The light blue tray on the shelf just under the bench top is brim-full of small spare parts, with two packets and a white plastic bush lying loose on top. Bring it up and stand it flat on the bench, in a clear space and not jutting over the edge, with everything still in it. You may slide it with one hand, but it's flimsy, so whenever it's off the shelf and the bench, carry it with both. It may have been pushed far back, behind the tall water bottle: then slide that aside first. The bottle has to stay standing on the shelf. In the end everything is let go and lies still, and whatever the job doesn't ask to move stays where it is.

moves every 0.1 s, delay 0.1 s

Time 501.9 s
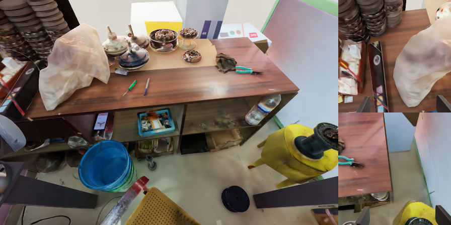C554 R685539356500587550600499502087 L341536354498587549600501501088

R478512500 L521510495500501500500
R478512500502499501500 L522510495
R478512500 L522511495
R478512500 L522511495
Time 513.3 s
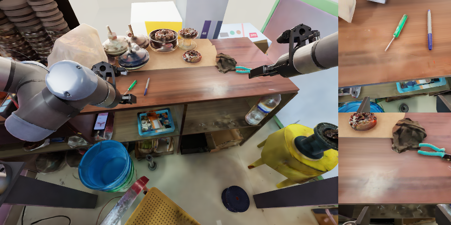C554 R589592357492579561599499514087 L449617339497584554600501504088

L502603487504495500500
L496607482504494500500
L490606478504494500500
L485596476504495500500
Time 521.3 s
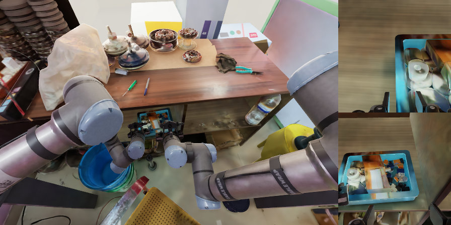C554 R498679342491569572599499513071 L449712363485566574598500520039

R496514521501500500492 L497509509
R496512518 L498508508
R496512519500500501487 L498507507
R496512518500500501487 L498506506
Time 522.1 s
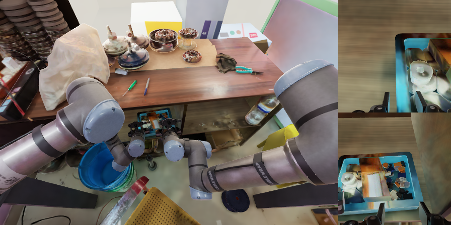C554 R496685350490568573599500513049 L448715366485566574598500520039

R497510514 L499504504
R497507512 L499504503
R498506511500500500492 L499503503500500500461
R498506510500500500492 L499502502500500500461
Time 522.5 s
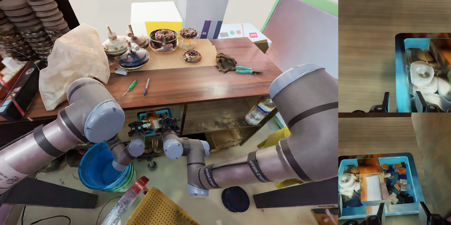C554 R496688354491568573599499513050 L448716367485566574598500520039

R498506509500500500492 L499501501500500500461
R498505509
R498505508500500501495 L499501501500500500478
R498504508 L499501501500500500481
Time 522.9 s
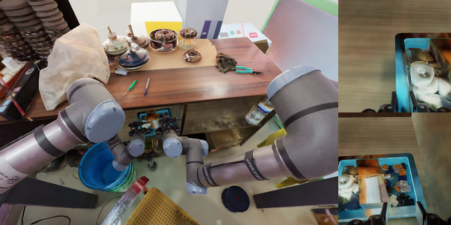C554 R495689356491568573599499513041 L448716367485565574598500520019

R498504507 L499501501500500500481
R498504506 L499501500500500500481
R499504506
R499503505
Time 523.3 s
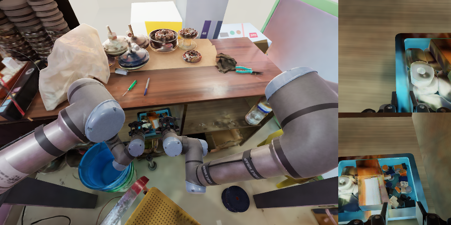C554 R495690357490567573599500513041 L448716368485565574598500520019

R499503505
R499502505
R499502504
R499502504
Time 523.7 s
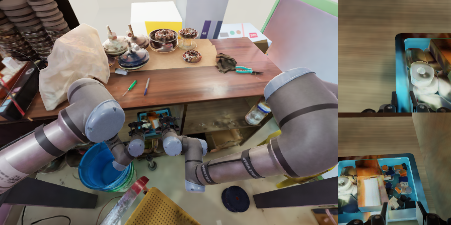C554 R495691358490567573599500513041 L448716368485565574598499520019

R499502504
R499502504
R499502504
R498502504
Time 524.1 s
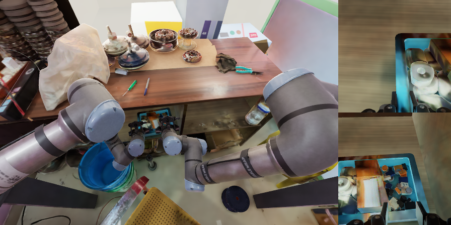C554 R495692359490567573599500513041 L448716368485565574598499520019

R498502505
R498502505
R499502504
R499501503
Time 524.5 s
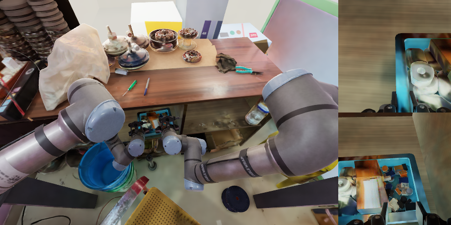C554 R494692360490567573599500513041 L448716368485565574598499520019

R500500502
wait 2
R499501503 L499500499
R499502504 L499498499
R499506508 L496498497
R499509512501500500500 L493498496499501501490
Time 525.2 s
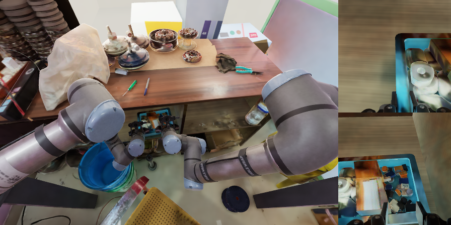C554 R494693361490568573599500513041 L447716368485565574598499520019

R499508511 L493498496
R499510513 L492498496
R499511515 L490498496500502500490
R499512517 L489498495
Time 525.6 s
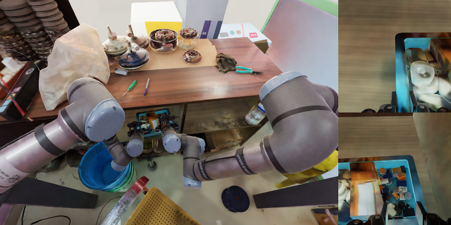C554 R494695364490567573599500513041 L445716367485566574598500519019

R498513518 L488498495
R498513518 L488498495500502500490
R498513517 L488498495
R499512516501500500500 L489498495
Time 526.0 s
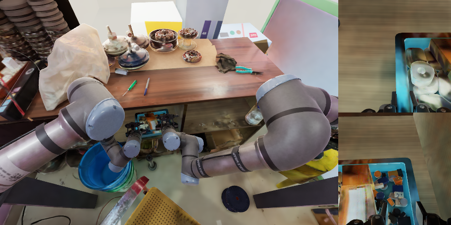C554 R494698368490567574599500513041 L442715366487566574598500517019

R499511514 L490499496500502500490
R499510513 L491499496
R499508512 L492499496
R499507511 L493499497
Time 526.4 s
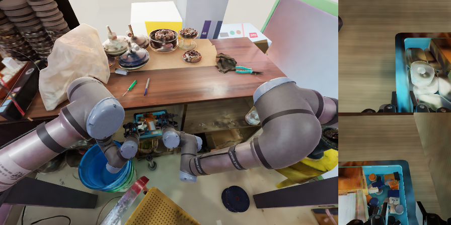C554 R494701371490567574599500513041 L440715365488566574599500516019

R499507510 L493499497
R499506509 L494499497
R499506508 L494499497500501500490
R499505507 L495499498
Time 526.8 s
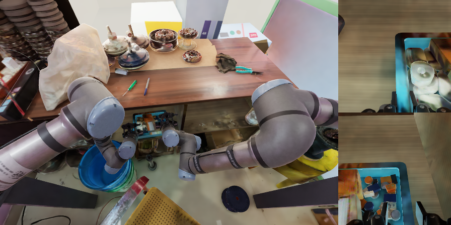C554 R493702374490566574599500513041 L439715364488566574599500516019

R499505506 L496499498
R500504505 L496499498
R500504505 L497499498
R500504504 L497499498
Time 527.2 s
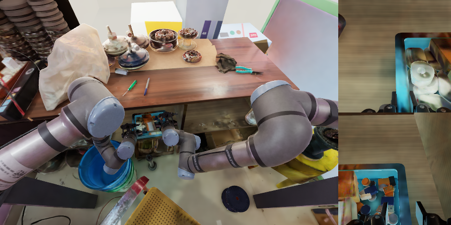C554 R493704375490566574599500513041 L438715364489566574599500515019

R500503504 L497499498500501500490
R499503504 L497499498
R499503504 L497499498
R499503504 L498499499
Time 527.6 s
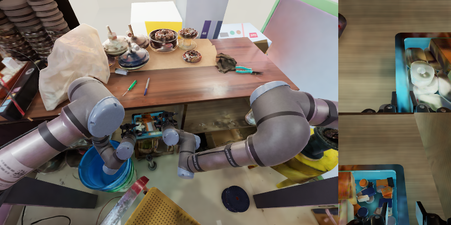C554 R493704376490566574599500513041 L437715363489566574599500515019

R500503503 L498499499
R500503503 L498499499
R500502503501500500500 L498499499
R500502503 L498499499
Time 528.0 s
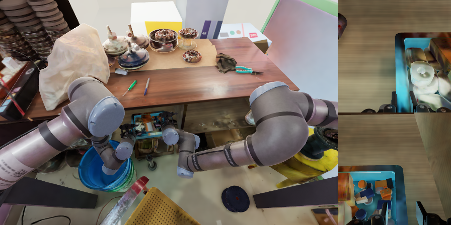C554 R493705377490566574599500513041 L436715363489566574599500514019

R500502503 L498499499
R500502503 L498499499
R500502503 L498500499
R500501502
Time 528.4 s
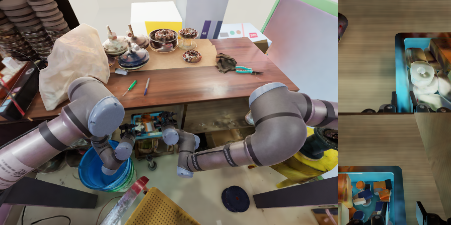C554 R493706378490566575599500513041 L436715363489566574599500514019

hold
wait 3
R498504504
R497508508
R497508507
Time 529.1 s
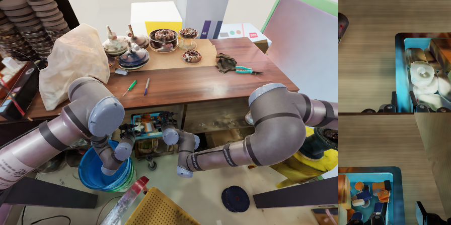C554 R493706378490566575599500513041 L435715363489566574599500514019

R497510509
R497511510500499500500
R497512510
R497512511
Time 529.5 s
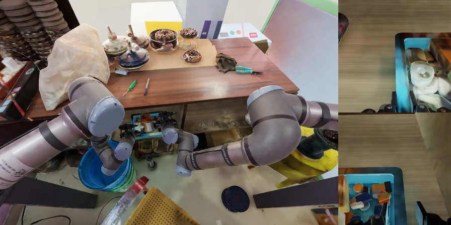C554 R492709381490565575599500514041 L435715363489566574599500514019

R497512510
R497511509
R498509507
R498508507
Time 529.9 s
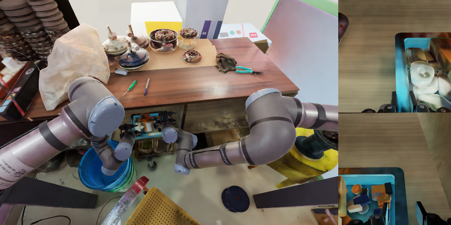C554 R491711383489565575599500514041 L435715363489566574599500514019

R499507506
R499507506
R499507506
R499506506
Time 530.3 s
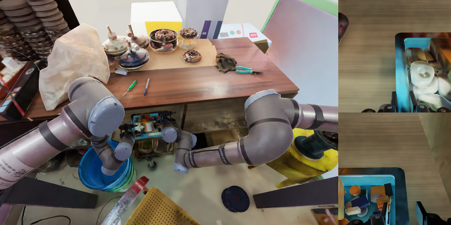C554 R491713385489565575599500514041 L435715363489566574599500514019

R499506505
R499505504
R499505504
R500504503
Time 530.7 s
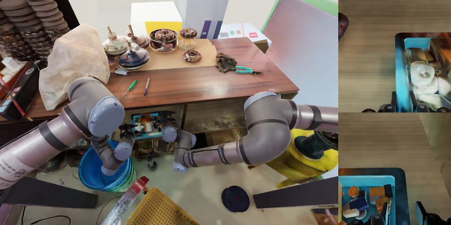C554 R491714386489565575599500514041 L435715363489566574599500514019

R500504503
R500503502
R500503502
R499503502
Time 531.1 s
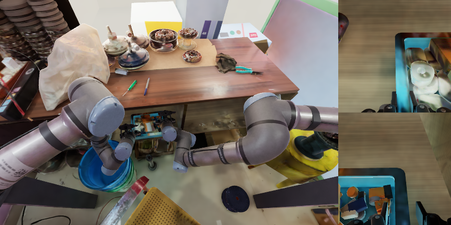C554 R491715387489565575599500514041 L435715363489566574599500514019

R499503503
R499503503
R500504503
R500504503
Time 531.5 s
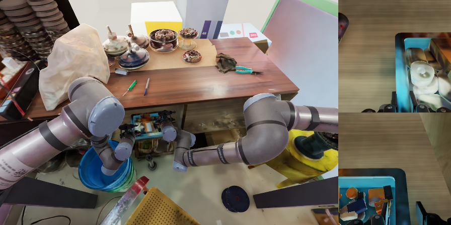C554 R491715388489565575599500514041 L435715363489566574599500514019

R500504502
R500503502
R499503501500499500460
R500502501500499500460
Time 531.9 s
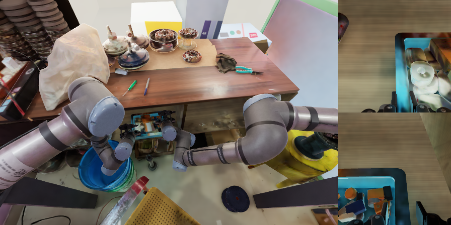C554 R491716388489565575599500514041 L435715363489566574599500514019

R500501500500499500460
R500501500
R500501500499500500466
R500501500499500500480
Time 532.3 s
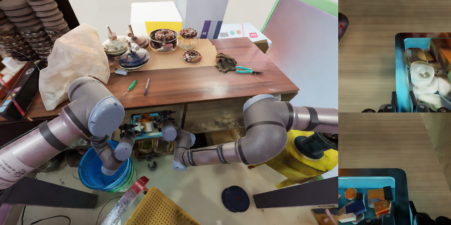C554 R491716389489565575599500515020 L435715363489566574599500514019

R500501500499500500481
R500501500499500499481
R500501499500500499481
hold
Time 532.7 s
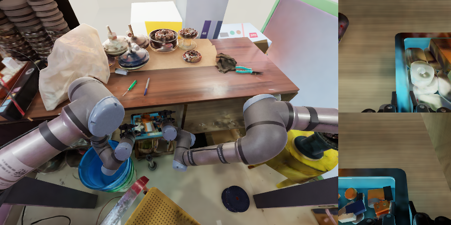C554 R491716389489565575599500515019 L435715363489566574599500514019

hold
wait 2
R500498498 L501498499
R501495497 L501496498
R501490495 L501491496
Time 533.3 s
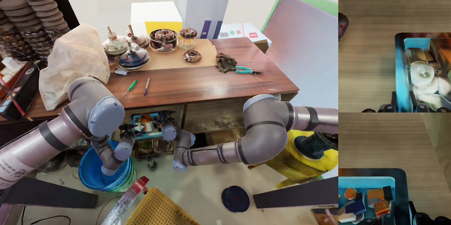C554 R491716389489565575599499515019 L435715363489566574599500514019

R501484493 L501486494
R500479492 L500481493
R500477491 L501479490
R500476489 L501479488
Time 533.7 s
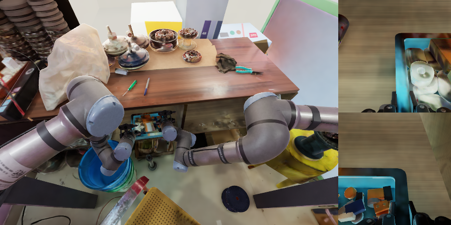C554 R491714387490566575599499515019 L436713361490566574599500514019

R501476487 L501479486
R501476486 L502480485
R501479487 L502482486
R501479486 L502483486
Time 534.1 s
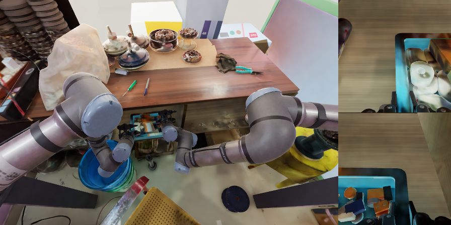C554 R492709383490566575599499515019 L437707358489566574599500514019

R502480485 L502483485
R502479484 L502483484
R502479483 L503483483
R502479482 L503482482
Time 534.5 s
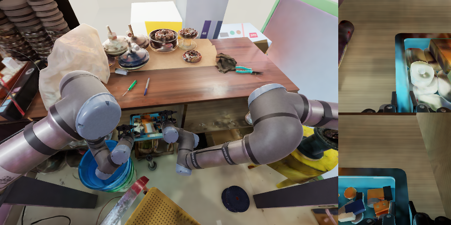C554 R493706380490566575599499515019 L437704355490566574599500514019

R502479482 L503482482
R501482486 L502485485
R501482486 L502486485
R501482486 L502485485
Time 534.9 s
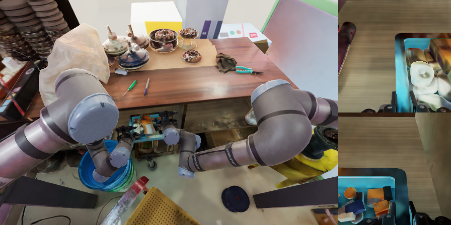C554 R493702376490566575599499515019 L438700350489566574599500514019

R502481485 L502484484
R502480484 L503483483
R502479483 L503483483
R502479483 L503483482
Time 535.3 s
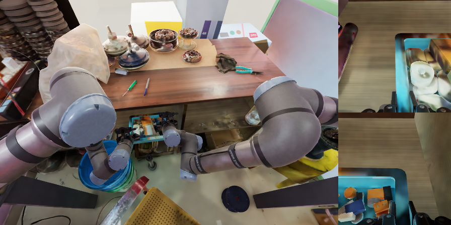C554 R494699372490566575599499515019 L439697347489566574599500514019

R502479482 L503482482
R502479483 L503483482
R503478483 L504482483
R504478484 L504482484501501500490
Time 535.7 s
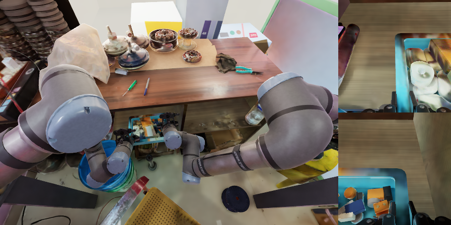C554 R495695368490566575599499515019 L440693342489566574599500514019

R504478484 L505481484
R504477484 L505481484
R504477484 L505481484
R504477484 L505481484
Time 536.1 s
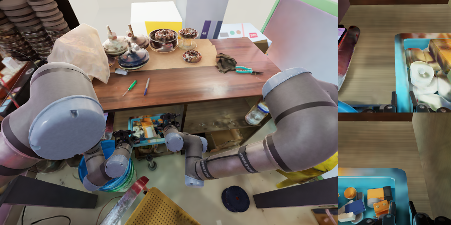C554 R497690364490566575599499515019 L441688338490566575599500513019

R504477484 L505481484
R504477484 L505481484
R503481487 L504485487
R503481488 L504484488
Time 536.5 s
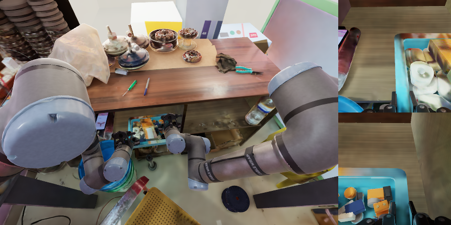C554 R498686360490566575599499515019 L442685335490566575599500513019

R504480488 L505484488
R505479488 L506482488
R505477487 L506481487
R506477486 L506480486
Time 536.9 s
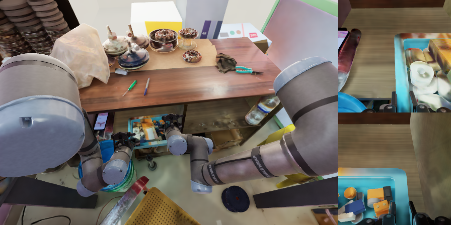C554 R499682357490566575599499515019 L444681331490566575599500513019

R506476486 L507480486
R506476486 L507480486
R506476486 L507480486
R504480489 L505484489
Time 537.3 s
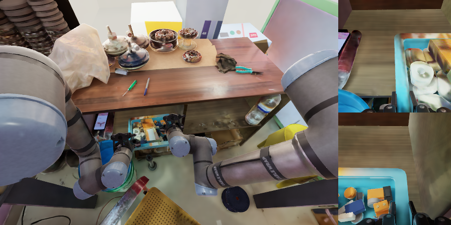C554 R501678354490566575599499515019 L446677328490566575599500513019

R504480489 L505484489
R504480488 L505484489
R505479487 L506482488
R505477486500501501490 L506481487
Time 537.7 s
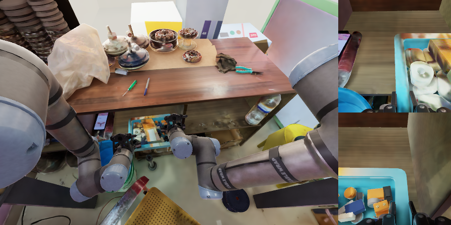C554 R502674351490566575599498515019 L447673325490566575599500513019

R505477486 L506480487
R505476486 L506480486
R506476486 L507480486
R506476486 L507480486
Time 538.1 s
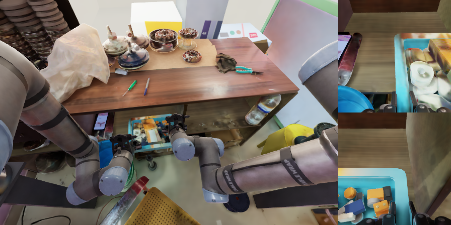C554 R504670348490566575599498514019 L449668322490566575599500513019

R504480489 L505484489
R504480489 L505484489
R505480489 L506483489
R505478488 L506482489
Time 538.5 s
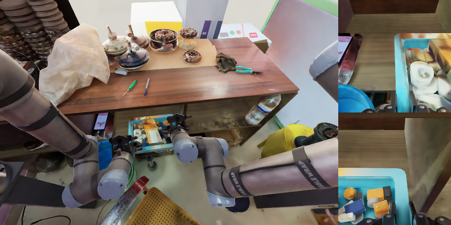C554 R506666344490566575599498514019 L450664319490566575599500513019

R506477487 L507481488
R506476487 L507480488
R506476486 L507480487
R506476486 L507480487
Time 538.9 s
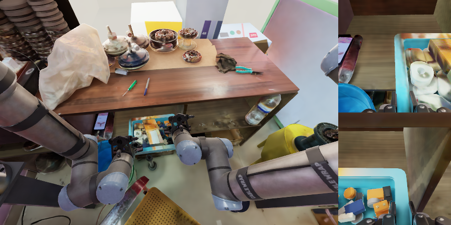C554 R508662342490566575599498514019 L452660316490566575599500513019

R506476486 L508480487
R505480489 L506484490
R506480491 L507483492
R507479492 L508482493
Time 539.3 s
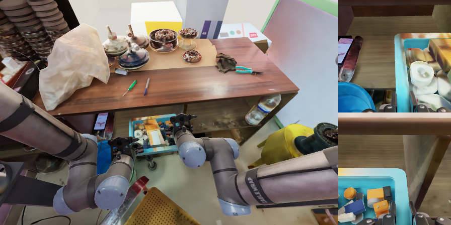C554 R509657339490566575599498514019 L454656313490566575599500513019

R508477492 L509481493
R509476492 L510479493
R509475492 L511479493
R510475492 L511478493
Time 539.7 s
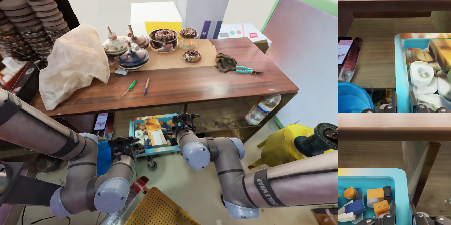C554 R512652337490566575599498514019 L456651311490566575599500513019

R510475492 L511478493
R510475492 L511478493
R507479494 L509482495
R508479495 L510482496
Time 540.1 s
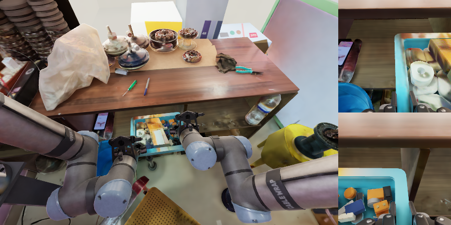C554 R514648335490566575599498514019 L458647310490566575599500513019

R509479497 L510482498
R510478498 L512481499
R511477498 L513479499
R512476499 L514479500
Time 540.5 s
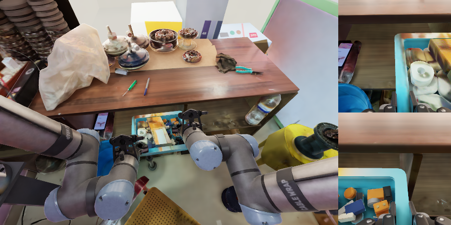C554 R517644334490566575599498514019 L461643309490566575599500513019

R512475499 L514478500
R513475499 L514478500
R513475499 L514478500
R510479499 L511482500
